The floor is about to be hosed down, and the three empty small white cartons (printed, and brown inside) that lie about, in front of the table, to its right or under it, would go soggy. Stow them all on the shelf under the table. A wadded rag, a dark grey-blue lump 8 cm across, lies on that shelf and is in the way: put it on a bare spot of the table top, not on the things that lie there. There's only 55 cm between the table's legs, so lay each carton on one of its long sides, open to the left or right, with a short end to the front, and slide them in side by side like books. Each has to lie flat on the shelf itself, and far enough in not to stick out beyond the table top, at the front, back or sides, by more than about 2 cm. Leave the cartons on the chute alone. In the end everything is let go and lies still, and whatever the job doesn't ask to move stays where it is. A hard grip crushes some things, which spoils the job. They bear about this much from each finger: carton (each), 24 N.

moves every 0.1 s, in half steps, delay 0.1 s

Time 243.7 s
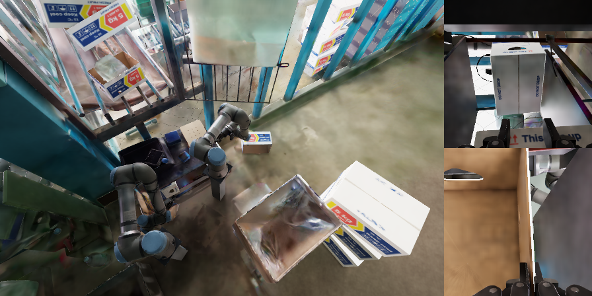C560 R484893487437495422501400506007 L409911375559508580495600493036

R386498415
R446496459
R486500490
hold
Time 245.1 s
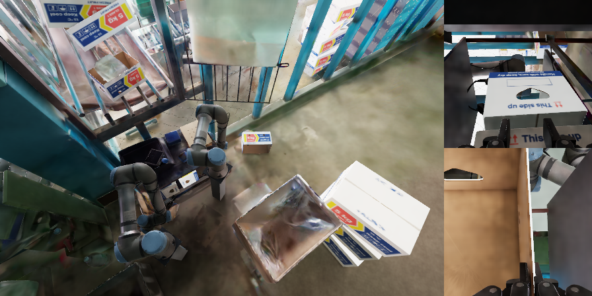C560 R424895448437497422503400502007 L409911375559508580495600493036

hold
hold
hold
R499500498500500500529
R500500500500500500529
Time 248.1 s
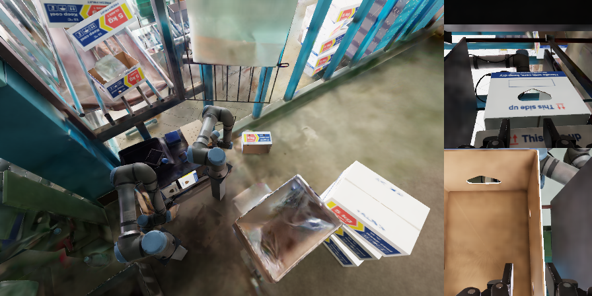C560 R436902460434496425504400502036 L409911375559508580495600493036

R548486562483520511500
R566482578478528514500
R591478593474534519500
R615478604472542523500
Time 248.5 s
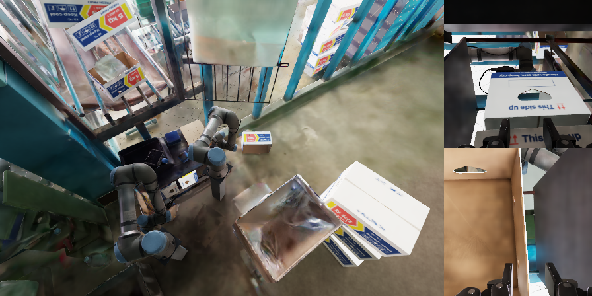C560 R445899471425483436512401512036 L409911375559508580495600493036

R640480609471546529500
R666482609471552532500
R692486601471554536500
R716494587473558539500
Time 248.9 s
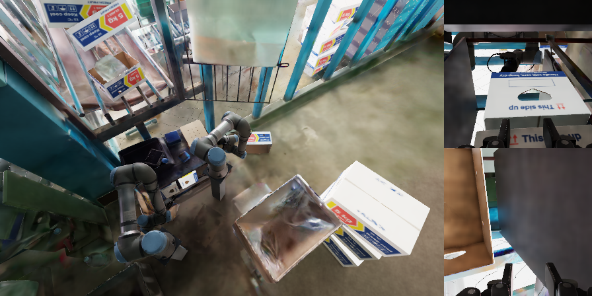C560 R471895491416460465534409523036 L409911375559508580495600493036

R734502568477562544500
R751512545479564545500
R759520518482564548500
R764530488485564546500
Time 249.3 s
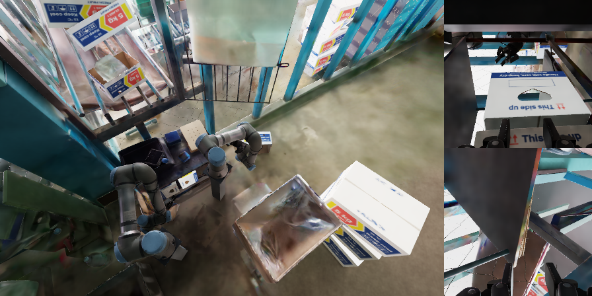C560 R513896503424435505565426516036 L409911375559508580495600493036

R756538460488564547500
R745546436493562543500
R726550417494558542500
R703552404499554539500
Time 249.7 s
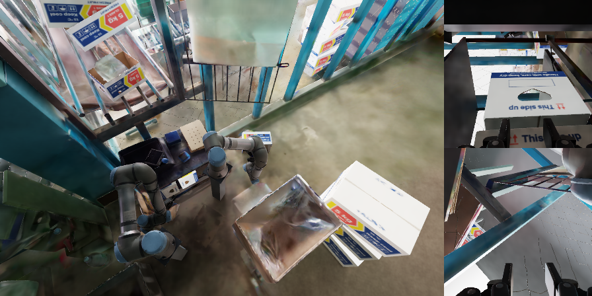C560 R554902498450420532584446495036 L409911375559508580495600493036

R672550398499548534500
R640548400501542531500
R611542410501534523500
R579534431502526518500
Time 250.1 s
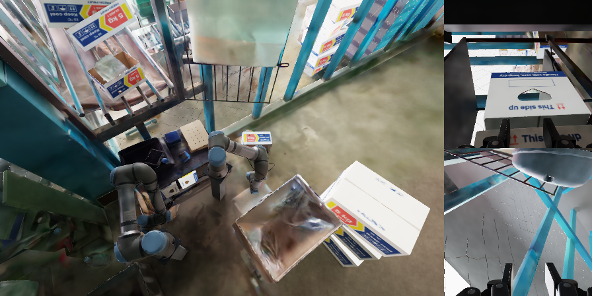C560 R589912478484412544588467465036 L409911375559508580495600493036

R548520456501514509500
R520508480501506504500
R506502494
hold
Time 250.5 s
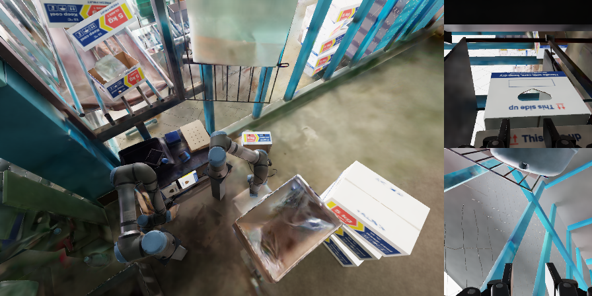C560 R597915471493411545586472458036 L409911375559508580495600493036

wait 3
R504500502501498504500
R514502510500494514500
R527504523500488529500
R543510539500480543500
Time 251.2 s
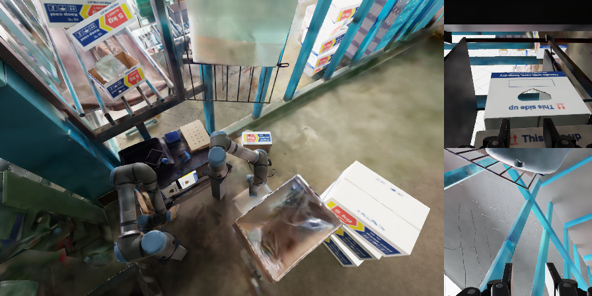C560 R598916472496411544587475458036 L409911375559508580495600493036

R550520553500474555500
R551534569500468565500
R544548581499466575500
R533564593498462583500
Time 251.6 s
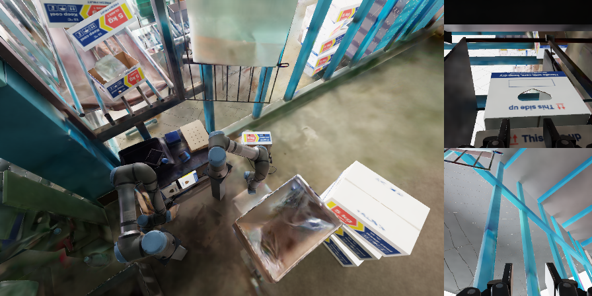C560 R607921482522414546596511474036 L409911375559508580495600493036

R515578598496460589500
R493592601496460592500
R467600599496462592500
R441606592496464592500
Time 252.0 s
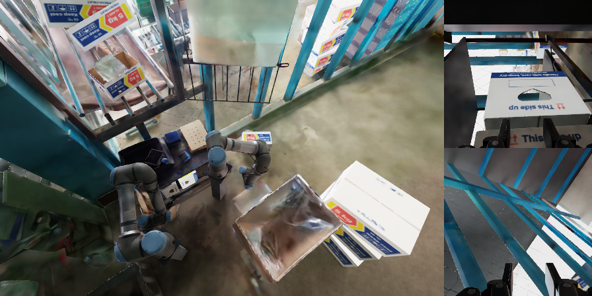C560 R610933497549433555583555494036 L409911375559508580495600493036

R420604582494468588500
R404598569492472582500
R395584555492476575500
R395572541491478566500
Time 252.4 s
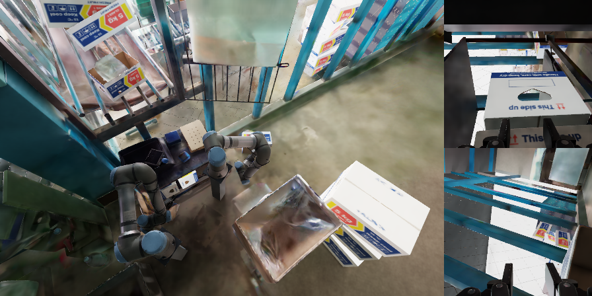C560 R597953512565468569541591504036 L409911375559508580495600493036

R405556527493484555500
R425540516493488540500
R451522509497494524500
R481508503498496511500
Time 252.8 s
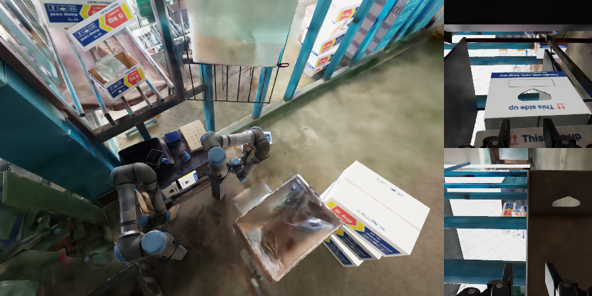C560 R578965518563497577503600501036 L409911375559508580495600493036

R495500503
hold
hold
hold
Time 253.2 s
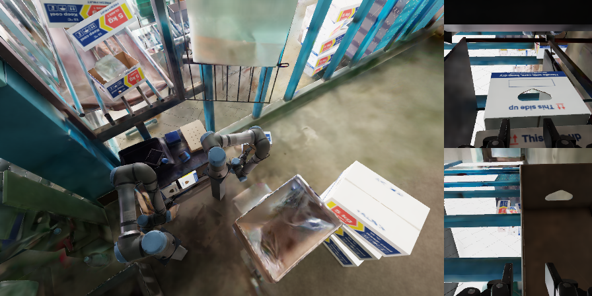C560 R576966518562500578500600501036 L409911375559508580495600493036

R523500521
R569500572
R609494624
R598484627
R552488571
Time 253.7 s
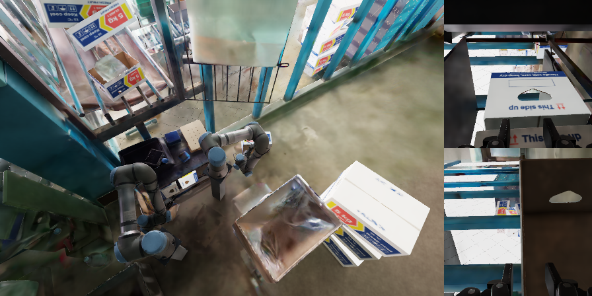C560 R589965531562500578499600501036 L409911375559508580495600493036

R513494520
hold
hold
hold
R500500500499500498471
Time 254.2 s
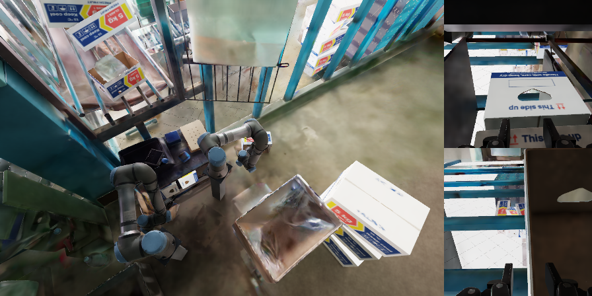C560 R593964537562500578500600501036 L409911375559508580495600493036

R500500500500500500471
R500500500500500500471
R500500500500500500487
hold
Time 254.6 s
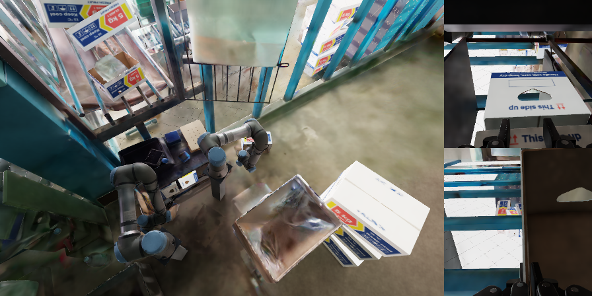C560 R593964537562500578500600501006 L409911375559508580495600493036

hold
hold
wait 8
R500482500
R500446500
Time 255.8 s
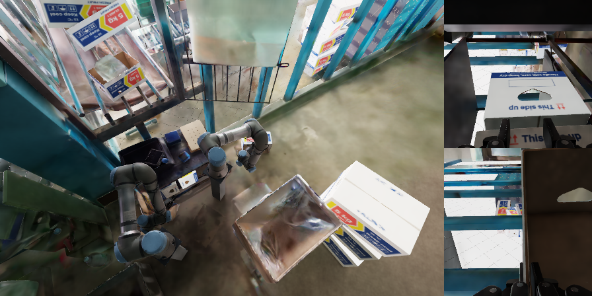C560 R593964537562500578500600500007 L409911375559508580495600493036

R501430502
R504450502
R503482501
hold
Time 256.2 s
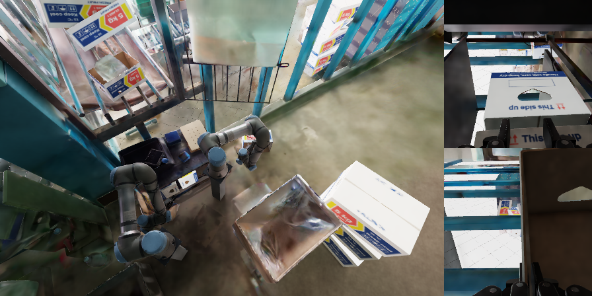C560 R593955537562500578500600500007 L409911375559508580495600493036

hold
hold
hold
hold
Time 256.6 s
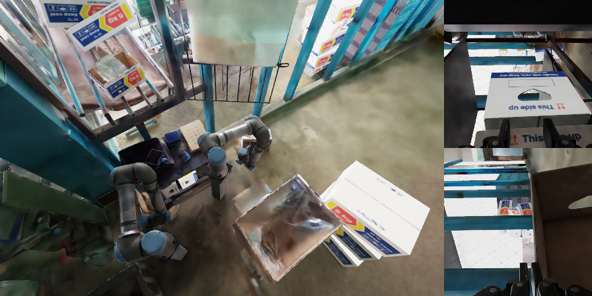C560 R593955537562500578500600500007 L409911375559508580495600493036

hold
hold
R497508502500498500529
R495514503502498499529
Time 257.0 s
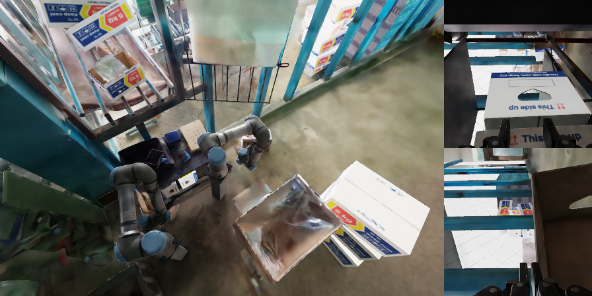C560 R593955537562500578500600500007 L409911375559508580495600493036

R493520504503498501529
R500500500500500500519
R500500500500500500507
R506498501
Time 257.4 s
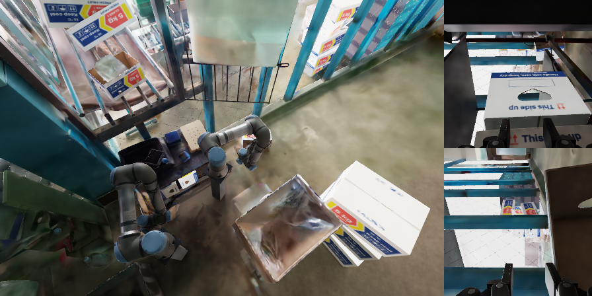C560 R593952537562498578502600501036 L409911375559508580495600493036

hold
hold
hold
hold
